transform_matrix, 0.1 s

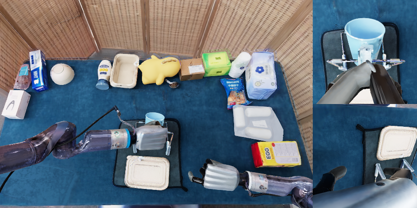R 266 -196 135, 16 40 -90, -3 92 40, 68, tips 1 82 133, -4 140 146, -20 74 102, -28 69 77, -43 71 65. L 399 -20 178, 27 1 -96, -8 -100 -3, 21, tips 1 95 115, 20 120 140, 28 80 100, 37 74 77, 49 74 66. Camera 236 -29 864, 38 0 -93, 1 -100 1
right matrix: -0.987 -0.030 0.159 0.266 0.036 0.916 0.399 -0.196 -0.157 0.399 -0.903 0.135; gripper: 0.068; thumb: 0.001 0.082 0.133; index: -0.004 0.140 0.146; middle: -0.020 0.074 0.102; ring: -0.028 0.069 0.077; little: -0.043 0.071 0.065
left matrix: 0.961 -0.079 0.266 0.399 -0.084 -0.996 0.005 -0.020 0.265 -0.028 -0.964 0.178; gripper: 0.021; thumb: 0.001 0.095 0.115; index: 0.020 0.120 0.140; middle: 0.028 0.080 0.100; ring: 0.037 0.074 0.077; little: 0.049 0.074 0.066

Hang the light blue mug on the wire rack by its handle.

right gripper: 0.067
left matrix: 0.962 -0.078 0.262 0.393 -0.082 -0.997 0.005 -0.020 0.261 -0.026 -0.965 0.172; gripper: 0.001
